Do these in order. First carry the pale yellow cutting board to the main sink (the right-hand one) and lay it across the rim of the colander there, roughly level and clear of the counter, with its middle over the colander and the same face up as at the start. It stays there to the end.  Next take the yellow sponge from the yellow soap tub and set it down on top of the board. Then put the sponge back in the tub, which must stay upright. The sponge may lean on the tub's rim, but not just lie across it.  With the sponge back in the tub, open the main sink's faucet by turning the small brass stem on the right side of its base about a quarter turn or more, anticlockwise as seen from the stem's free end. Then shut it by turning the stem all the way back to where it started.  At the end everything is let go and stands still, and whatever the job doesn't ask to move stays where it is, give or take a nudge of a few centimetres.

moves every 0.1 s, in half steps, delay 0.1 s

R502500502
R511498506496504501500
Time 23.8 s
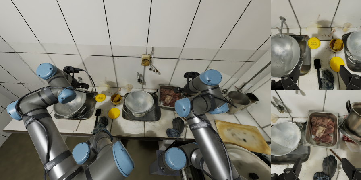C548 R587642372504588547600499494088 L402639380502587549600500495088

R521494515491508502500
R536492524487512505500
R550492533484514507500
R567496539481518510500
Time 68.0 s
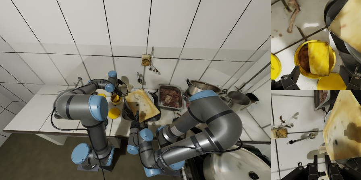C548 R507696363513524596494597476020 L450720423500600499588500453087

L499528506500488500479
L499520504500492500495
L500518502
L500518500
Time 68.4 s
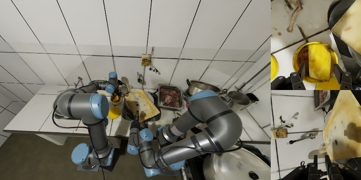C548 R507696363513524596494597476020 L450724424500600499591500458067

L500520500
L500520500
L498518500
L498516500
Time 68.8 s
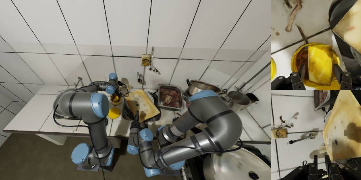C548 R507696363513524596494597476020 L450727424500600499591500458067

L500512500
L500512500
L500510500
L500510500
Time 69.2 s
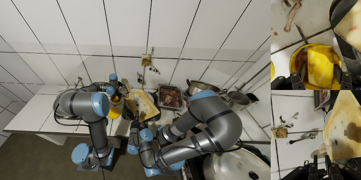C548 R507696363513524596494597476020 L450729424500600499591500458067

L500510500
L500510498
L500508498
L500506500
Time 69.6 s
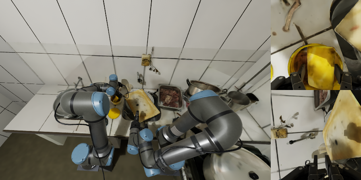C548 R507696363513524596494597476020 L450731424500600499591500458067

L500506500
L500506500
L500506500
L500506500
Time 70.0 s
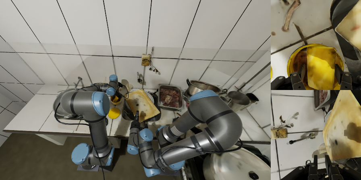C548 R507696363513524596494597476020 L450732424500600499591500458067

L500506500
L500506498
L500506498
L500506498
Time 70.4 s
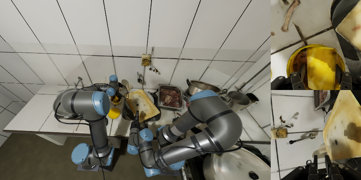C548 R507696363513524596494597476020 L450733424500600499591500458067

L500508500
L500506500
hold
hold
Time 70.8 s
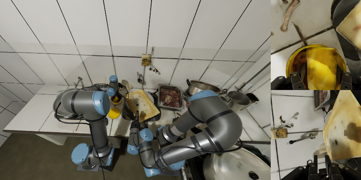C548 R507696363513524596494597476020 L450734424500600499591500459067

hold
hold
L500500500500500500460
L500500500500500500460
L500500500500500500460
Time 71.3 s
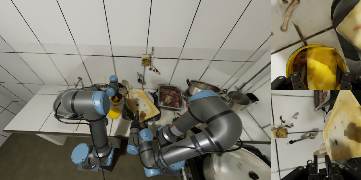C548 R507696363513524596494597476020 L450734424500600499591500459066

L500500500500500500460
L500500500500500500460
L500500500500500500460
L500500500500500500460
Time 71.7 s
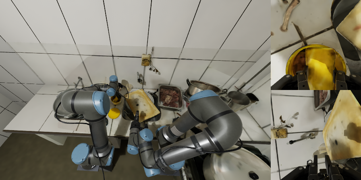C548 R507696363513524596494597476020 L450734424500600499591500459049

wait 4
L500486500
L500470500
L507432497
L513402495
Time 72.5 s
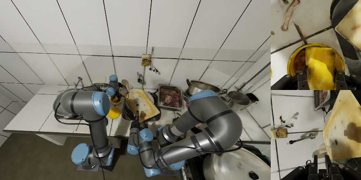C548 R507696363513524596494597476020 L450731423500600499591500459049

L541402478
L565418465
L560452468
L534470483
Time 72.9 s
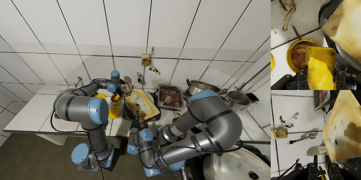C548 R507696363513524596494597476020 L456717420499600499591500459049

L516486493
L513486495
L513486495
L511488496
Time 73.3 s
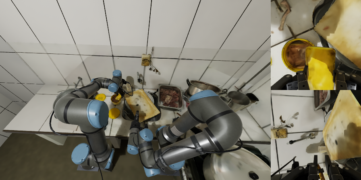C548 R507696363513524596494597476020 L461713417499600499591500459049

L511488496
L509488496
L509488496
L509490498
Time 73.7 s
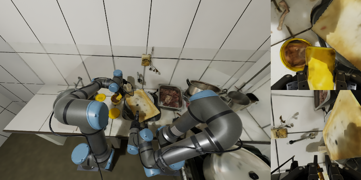C548 R507696363513524596494597476020 L463712416499600499591500459049

L509492498
L507492497
L506492499
L504492499
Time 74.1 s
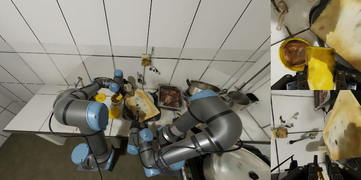C548 R507696363513524596494597476020 L464711415499600499591500459049

L506492499
L504492499
L506492499
L504492499
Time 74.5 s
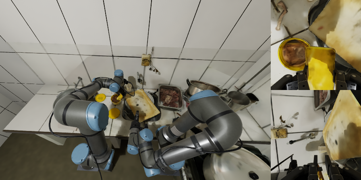C548 R507696363513524596494597476020 L465710415499600499591500459049

L506492499
L504492499
L504492499
L504492499
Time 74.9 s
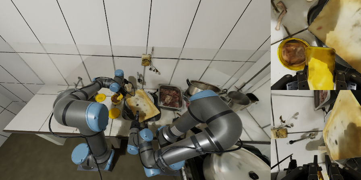C548 R507696363513524596494597476020 L466710414499600499591500459049

L504494499
L504494499
L504494501
L502494500
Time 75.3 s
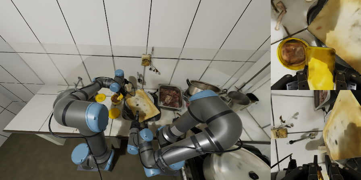C548 R507696363513524596494597476020 L467710414499600499591500459049

L502494500
L500496500
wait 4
L526510495500506500490
L589538478502522502490
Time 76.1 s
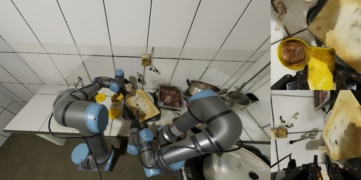C548 R507696363513524596494597476020 L467709414500600499591500458049

L664574451503540505490
L705598421505552507490
L694596406503550507490
L635570422503536505490
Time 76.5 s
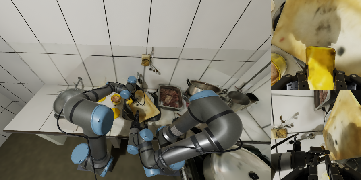C548 R507696363513524596494597476020 L496721404497600502578504437049

L562536460502516502490
L512512490
L498504500
L498504500
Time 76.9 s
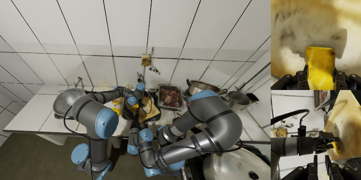C548 R507696363513524596494597476020 L508727397496600504570505429049

hold
L498502500500500500530
L498502500500500500530
L500500500500500500530
L500498500500500500523
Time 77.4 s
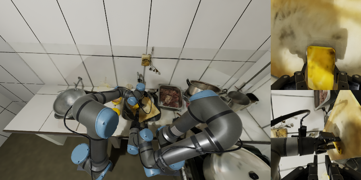C548 R507696363513524596494597476020 L508728397496600504570505429055

L500500500500500500510
hold
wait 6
L500480500
L500460500
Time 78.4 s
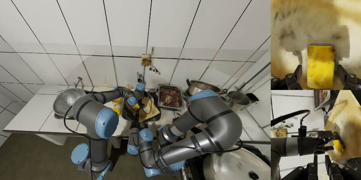C548 R507696363513524596494597476020 L508728397496600504570505429078

L502432500
L502422502
L502444502
L502476500
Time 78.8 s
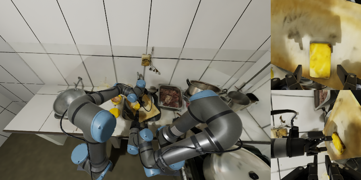C548 R507696363513524596494597476020 L508717397496600503570505429078

L500498500
hold
L502526500497500497500
L504580501488500489500
L504602499486500487500
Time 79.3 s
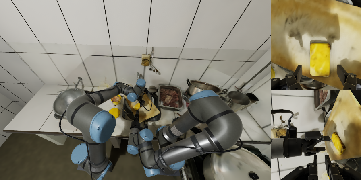C548 R507696363513524596494597476020 L508718397497600502570504429078

L500568498490500492500
L500520498
hold
hold
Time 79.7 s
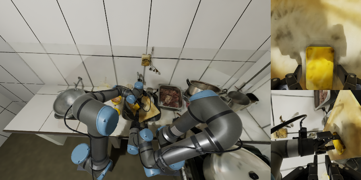C548 R507696363513524596494597476020 L509729397502600497570497429078

hold
L500502500500500500460
L500500500500500500460
L500500500500500500460
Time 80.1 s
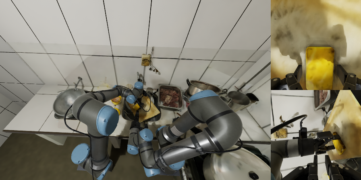C548 R507696363513524596494597476020 L509729397502600497570496429070

L500500500500500500460
L500500500500500500460
L500500500500500500460
L500500500500500500460
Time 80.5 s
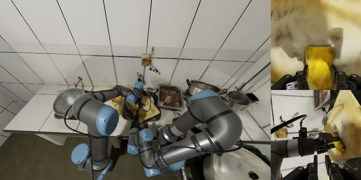C548 R507696363513524596494597476020 L509729397502600497570496429050

L500500500
L500500500
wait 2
L500486500
L500470500
L483438504502500500490
L465416511503500503490
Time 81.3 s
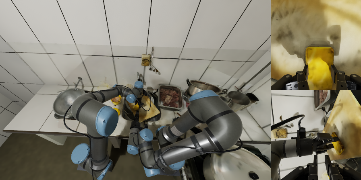C548 R507696363513524596494597476020 L508726397502600497570496429050

L458432514507500506490
L466462513507500506490
L471484510507500506490
L471484510505500505490
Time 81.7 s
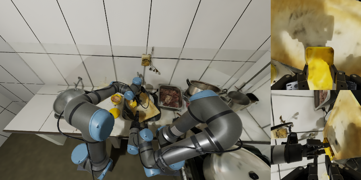C548 R507696363513524596494597476020 L502716399499600500570501429050

L470484508505500505490
L469484510505500505490
L474486509505500505490
L474486509507500506490
